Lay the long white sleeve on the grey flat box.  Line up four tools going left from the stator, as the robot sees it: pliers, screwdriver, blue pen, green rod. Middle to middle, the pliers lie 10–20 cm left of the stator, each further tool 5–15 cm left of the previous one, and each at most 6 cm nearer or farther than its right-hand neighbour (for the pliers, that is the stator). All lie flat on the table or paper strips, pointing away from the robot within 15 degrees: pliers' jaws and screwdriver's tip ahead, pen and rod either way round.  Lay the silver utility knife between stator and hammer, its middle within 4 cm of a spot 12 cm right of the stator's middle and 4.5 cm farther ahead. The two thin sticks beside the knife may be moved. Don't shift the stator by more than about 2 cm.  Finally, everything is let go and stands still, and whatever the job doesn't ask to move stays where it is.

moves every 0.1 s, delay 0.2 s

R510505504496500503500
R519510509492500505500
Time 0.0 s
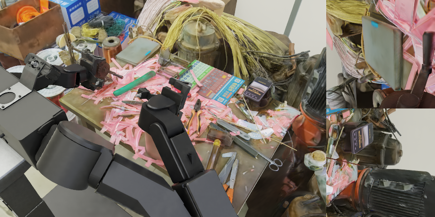C547 R518654404555537575524407529099e534660307 L436695488557538573476593471099e332690452

R533512512489503506500
R536512513488503507500e509477505
R535511512490503507500e509476505
R536512509489503506500
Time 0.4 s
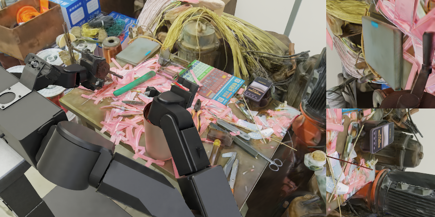C547 R524659407551550570531414540099e535658309 L436695488557538573476593471099e332690452

R535515511488503507500
R532512513490503507500
R529514516491502508500e508486519
R527519517489501509500e508484522
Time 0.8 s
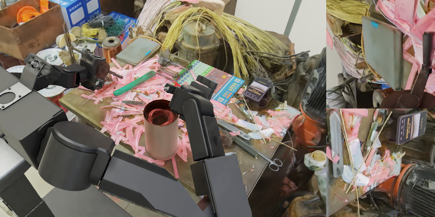C547 R537665411548566558539425553099e538652312 L436695488557538573476593471099e332690452

R529518514489502507500
R527520516490502507500
R523524517490501509500
R524524518490502509500e505490530
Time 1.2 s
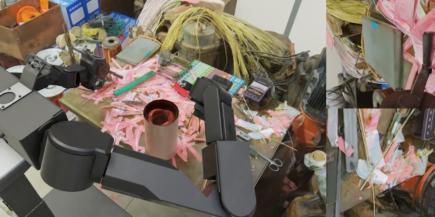C547 R548673415542578546547438563099e540647320 L436695488557538573476593471099e332690452

R515513512494502505500e504487519
R515513510494502504500
R514521512492500506500
R518529516490502508500
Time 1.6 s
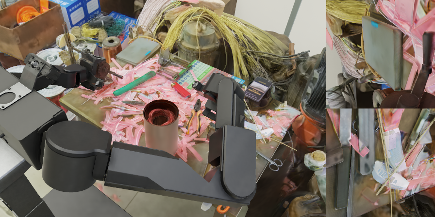C547 R556681419535587535553451569099e542645329 L436695488557538573476593471099e332690452

R512518513494502505500
R514517512494502504500
R516522512492501505500
R517528517491502506500
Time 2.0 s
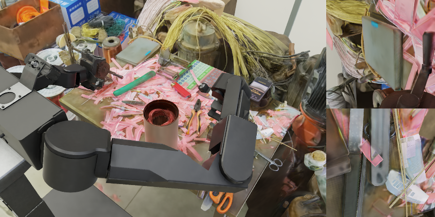C547 R561691423527593525557464574099e542646339 L436695488557538573476593471099e332690452

R510519512494501504500
R511518510495502504491e497490528
R514522511494501505491e495486536
R515523512492502504500
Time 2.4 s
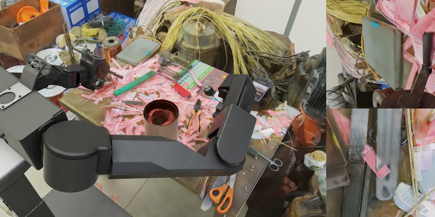C547 R565702427521597515559475577097e540646351 L436695488557538573476593471099e332690452

R508517512495502503500
R506514507497502502476
R507512504498501500476
R505510505499500500488
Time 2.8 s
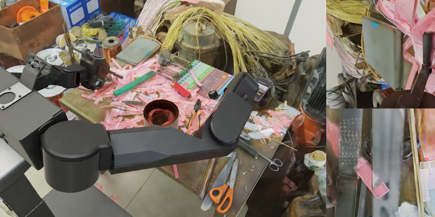C547 R570712430516599507561485578084e538643363 L436695488557538573476593471099e332690452

R502506507e495490517
R502503507500500499476e496489514
R503501504499500498476
R501503505500499500488
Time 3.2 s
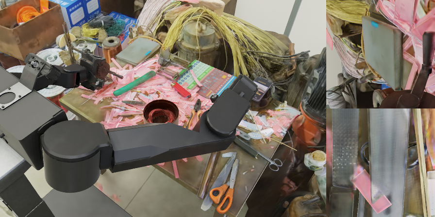C547 R571717430515599505562487578059e536642368 L436695488557538573476593471099e332690452

R499504507
R500503506
R500502506
R500501505
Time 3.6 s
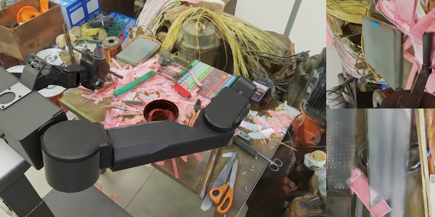C547 R572720430514599505562487578040e535641370 L436695488557538573476593471099e332690452

R499499505
R498498505
R498498505
R498498506
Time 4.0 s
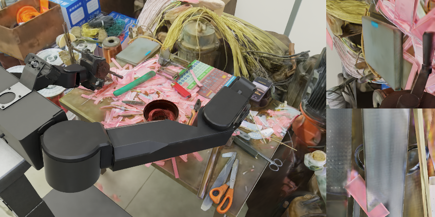C547 R573721430515599505562487578040e535641371 L436695488557538573476593471099e332690452

R498498505
R499497504
R500497503
R500497503
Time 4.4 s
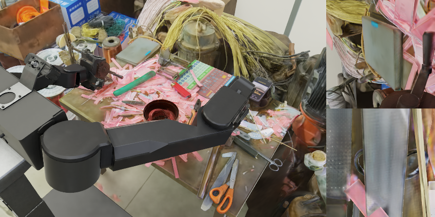C547 R572721431514599505561487578040e534641372 L436695488557538573476593471099e332690452

R500498502
R499499501
hold
hold
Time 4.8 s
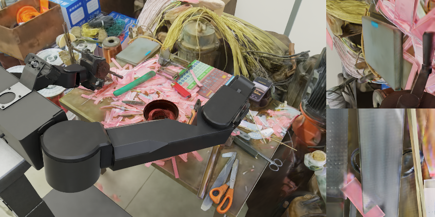C547 R572720431515599505561487578040e534641372 L436695488557538573476593471099e332690452

R499508500499500500500
R498515500498499501500
R498515499
R501514498
R504514495
R503514494
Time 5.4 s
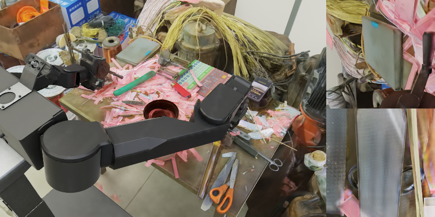C547 R571723433514599505560487579040e533641376 L436695488557538573476593471099e332690452

R500514495
R499516495
R500516495
R500516494
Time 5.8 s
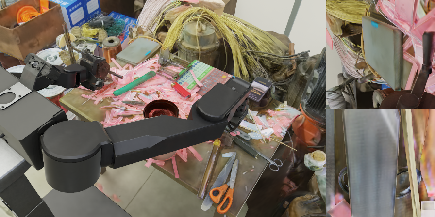C547 R573726434515599506560486579040e531642378 L436695488557538573476593471099e332690452

R500514494
R499511493
R499509494
R498507495
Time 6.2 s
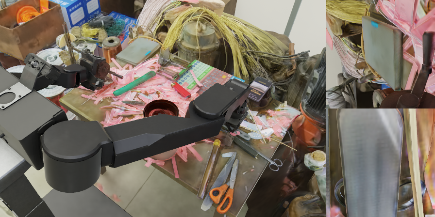C547 R573728433515599505560487579040e530643381 L436695488557538573476593471099e332690452

R499507495
R498507496
R499507495
R498506496
R499504497
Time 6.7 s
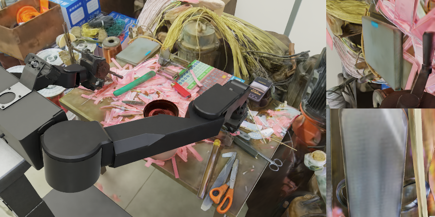C547 R573729433514599505560487579040e529643381 L436695488557538573476593471099e332690452

hold
hold
hold
R500500500500500500489
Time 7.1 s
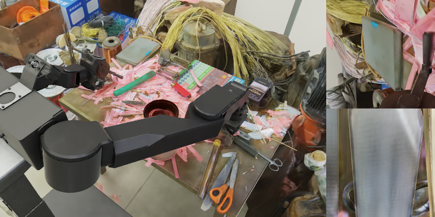C547 R573730432515599504560488579040e529644381 L436695488557538573476593471099e332690452

R501502500500500500489
R501502500500500500495
hold
hold
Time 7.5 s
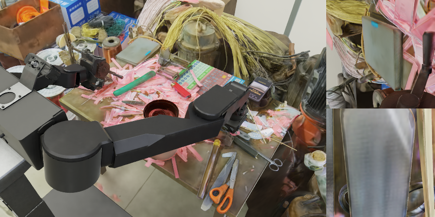C547 R573730433514599505560487579029e529644381 L436695488557538573476593471099e332690452

hold
R500506499
R501507499
R500507498
R501506498
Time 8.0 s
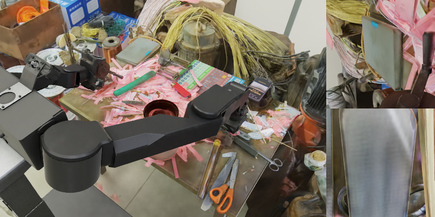C547 R573731433514599505560487579029e529644382 L436695488557538573476593471099e332690452

R501506498499501500470
R500505497499500499470
R499504497499500499472e502503496
R498505497500500501472
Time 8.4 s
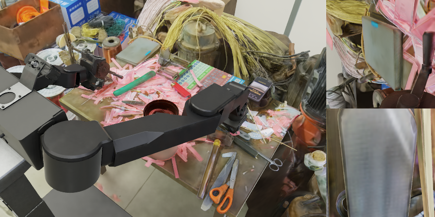C547 R574731433515599504560488579028e527644384 L436695488557538573476593471099e332690452

R498505496500500502472
R499505496
R500505496
R499505497
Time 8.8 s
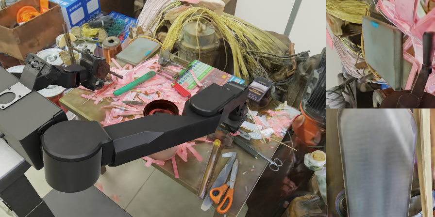C547 R574731433515599504560487579029e527644384 L436695488557538573476593471099e332690452

R499504497
R500500500
hold
hold
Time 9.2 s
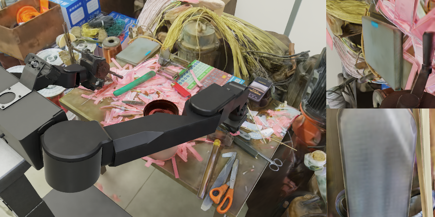C547 R574731433514599505560488579029e527644384 L436695488557538573476593471099e332690452

hold
hold
Re503500495
Re503501495
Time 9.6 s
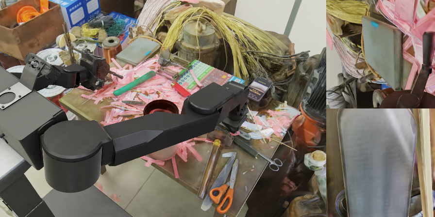C547 R574731433514599504561488579029e527644385 L436695488557538573476593471099e332690452

R496502503503501502490
hold
hold
hold
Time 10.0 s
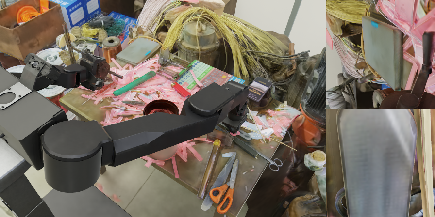C547 R574731433515599504560488579029e527645385 L436695488557538573476593471099e332690452

hold
hold
hold
hold
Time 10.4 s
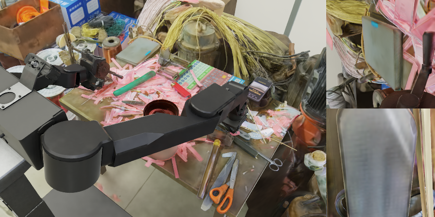C547 R573731433514599504560488579029e527645384 L436695488557538573476593471099e332690452

hold
hold
R501498499
R501495500
R502479501
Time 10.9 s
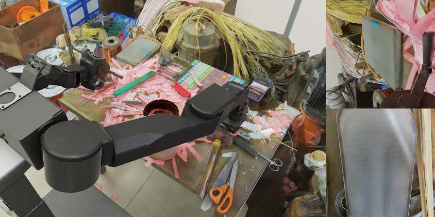C547 R573731433514599504560488579029e528645383 L436695488557538573476593471099e332690452

R503463502
R499454496501493501490
R496452491501486500490
R492461491502482499490
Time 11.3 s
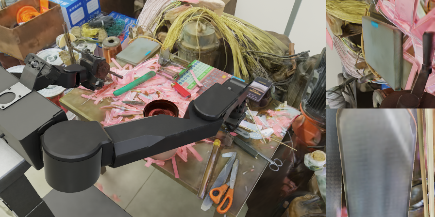C547 R571726432513599502559491580028e530643379 L436695488557538573476593471099e332690452

R487470495502479499490
R484478493500477498490
R485481489499478498490e507470482
R488482487499479497490e506468483
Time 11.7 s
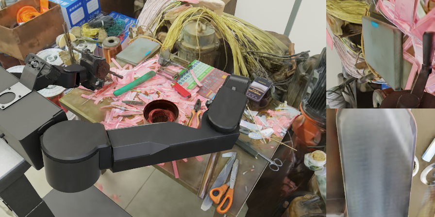C547 R566717427509599505538492592028e537637365 L436695488557538573476593471099e332690452

R489481485498480497490
R486486486499479498490
R484489485499479498490
R483490484499480497490
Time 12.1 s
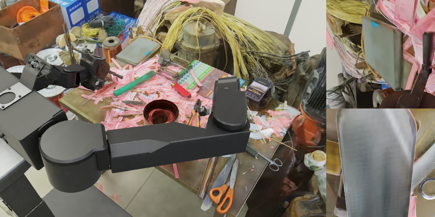C547 R558714420507600506505494600028e540629358 L436695488557538573476593471099e332690452

R483490485500480498490
R482493486500480498490
R484494485499480497490
R482496484499480498490
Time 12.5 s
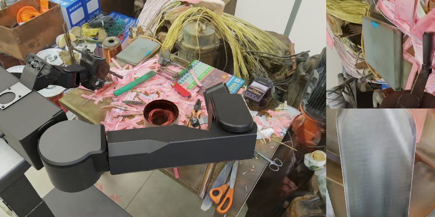C547 R551714414506600506480495598028e541624352 L436695488557538573476593471099e332690452

R482496484500481498490
R482497484500481498490
R482498484499480498490
R482499485499480498490
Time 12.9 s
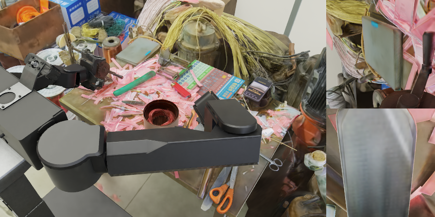C547 R541716407505600507449497586028e542621347 L436695488557538573476593471099e332690452

R483499485500481498490e502502482
R485506485500481499490e503510481
R483514487500484501490
R489512490499490500490
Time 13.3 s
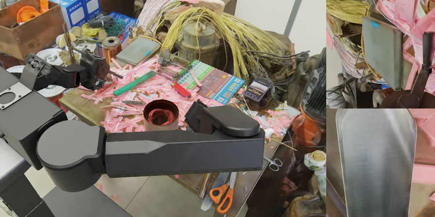C547 R535717402506600507428500569028e542621344 L436695488557538573476593471099e332690452

R499510497500495499490e501512496
R505512501500497498490e501516495
R503514499500500500490
R509508502501500499490
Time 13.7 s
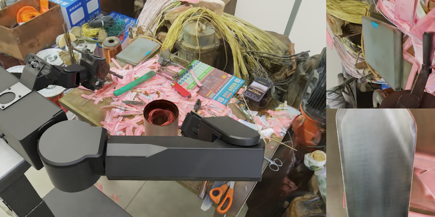C547 R529725398503600506418499557028e543626341 L436695488557538573476593471099e332690452

R511503505502500498490
R511504504501500497490e500508497
R508505503e500511497
R507505503501501499490
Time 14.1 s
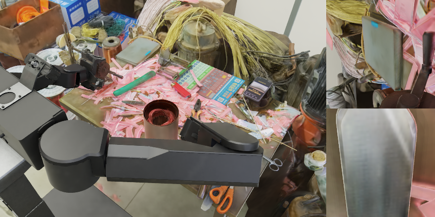C547 R529729398504600507416499554028e543630341 L436695488557538573476593471099e332690452

R511503503501500498490
R512501504
R511500503
R509498503
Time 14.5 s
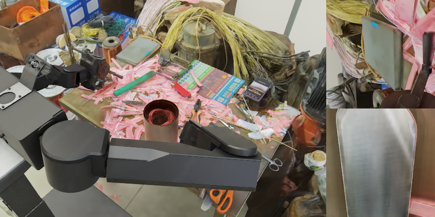C547 R528731398502600507416498554028e543633340 L436695488557538573476593471099e332690452

R509498503
R509498503
R509498503
R507498503
R504498503
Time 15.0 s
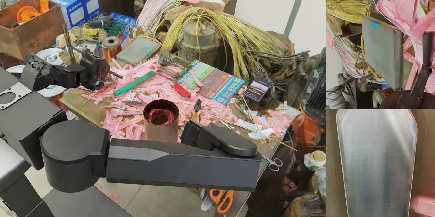C547 R530731398503600507416499554028e543633340 L436695488557538573476593471099e332690452

R502499501
R501499501
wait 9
R500499500500499500515
R500499500500499500515
R500500500500500500514
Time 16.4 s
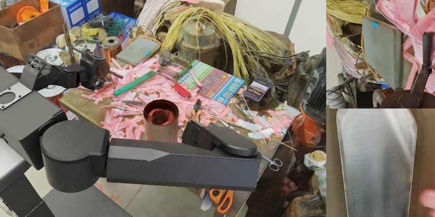C547 R531731398504600507416500554029e543633340 L436695488557538573476593471099e332690452

R499501499
R498501499
R498501499
R498501499
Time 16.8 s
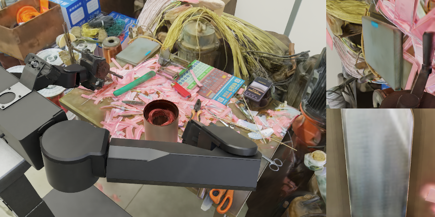C547 R531731399505600507416500554042e543633340 L436695488557538573476593471099e333690452

R498496499 L504503496496499502500
R498491499 L507505493491497504500
R500482500 L517503489487496504487
R499476500 L520503488485494505487
R501475498 L520505489485494505486
R502476496e500491483 L520507489484494506493
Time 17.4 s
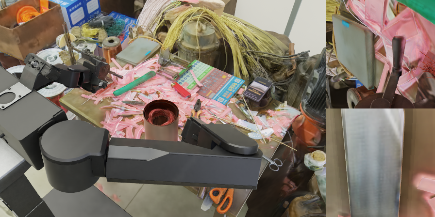C547 R531726400504600507416500553042e543630339 L439699483547556568469583453085e342694453

R503476498500499500500e500492484 L518508490484493507488
R505476501 L520507490484493506491
R509476503501498500505 L520510488483494507487
R512475504501497500505 L504512499490496515492
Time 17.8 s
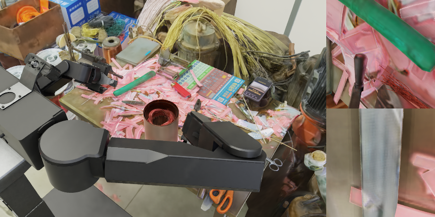C547 R531719398504600504415501553042e543627336 L446702476538574556470567432072e356695457

R516477503500497500507 L505514498488495514488
R519480501499498500505 L513516488485496512492e535454525
R522482500499499499506 L514513489486495511487e535466516
R522482501499499499500 L518509490487495509492
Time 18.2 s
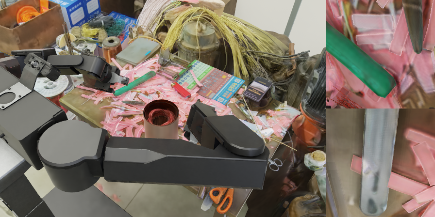C547 R533710401501600504411499546049e543622335 L451706471524590537469543416055e364668478

R520483501499499499506 L517509489487495508488
R519485501499499499505 L514509490488495507492e526488503
R515488500e500499493 L512505495492496505500
R512493499e500503493 L508502499496498503500
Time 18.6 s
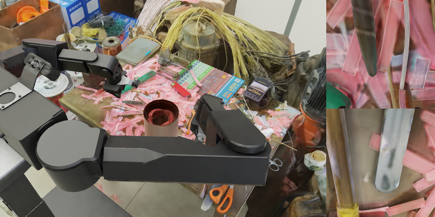C547 R538704402500600502409499541056e542618334 L456710465510598517471520406038e375659482

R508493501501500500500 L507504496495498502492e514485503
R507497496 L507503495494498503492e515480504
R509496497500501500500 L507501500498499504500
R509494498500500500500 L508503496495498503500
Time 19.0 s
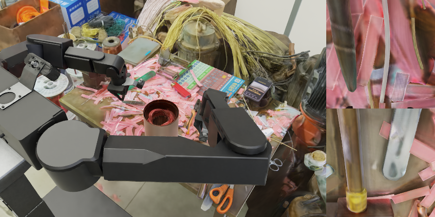C547 R541700403500600501408500539058e542617333 L459712463504600508474509404027e381655483

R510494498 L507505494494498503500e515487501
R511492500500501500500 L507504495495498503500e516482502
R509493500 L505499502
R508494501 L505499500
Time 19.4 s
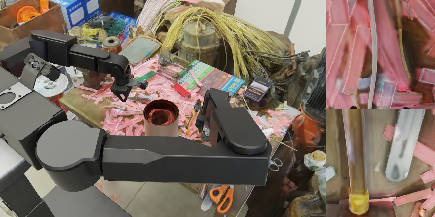C547 R542699402499600499407499537058e542617333 L460714461500600500476500403027e385651484

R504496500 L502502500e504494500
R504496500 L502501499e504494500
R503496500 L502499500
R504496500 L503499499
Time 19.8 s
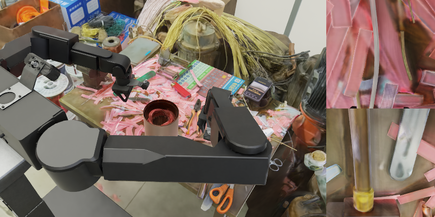C547 R543699403499600498407500538058e542617333 L461714461500600500477500403027e387648484

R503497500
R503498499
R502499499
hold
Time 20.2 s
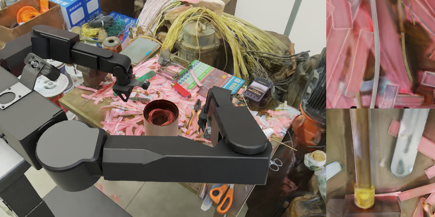C547 R544698403499600499408500538058e542616333 L462713461500600500477500403027e388648484

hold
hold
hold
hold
